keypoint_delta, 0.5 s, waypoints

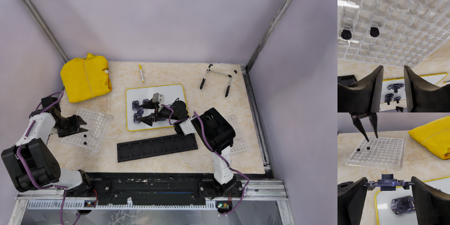R -122 784 407, -99 -11 9, 9 1 100, 64. L -406 855 358, 5 98 19, -27 -17 95, 30. Camera 931, 2 89 46, 100 -2 0

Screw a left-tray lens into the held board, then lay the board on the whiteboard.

R500500500503500540496500459 L488526496477509466488499478
